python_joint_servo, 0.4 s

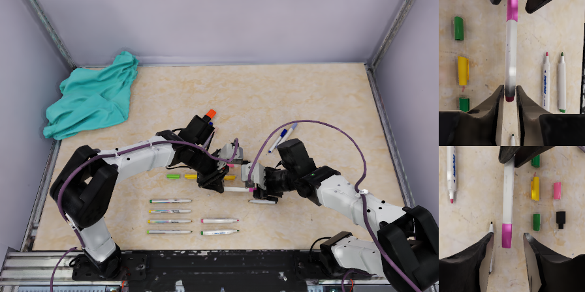R joints 29 67 30 -15 -35 -54, 205 -104 76, 14 76 -64, 98 -1 21, 38. L joints -40 102 64 -27 40 34, 215 -7 70, -20 -69 -69, -96 0 27, 12. Camera -156 -26 969, 49 2 -87, 0 -100 -3
right.servo_j([0.508, 1.178, 0.530, -0.261, -0.619, -0.947])
right.gripper.move(0.038)
left.servo_j([-0.706, 1.779, 1.109, -0.479, 0.701, 0.593])
left.gripper.move(0.012)

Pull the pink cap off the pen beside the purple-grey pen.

right.servo_j([0.514, 1.188, 0.526, -0.232, -0.609, -0.936])
left.servo_j([-0.705, 1.767, 1.108, -0.475, 0.695, 0.590])
left.gripper.move(0.000)
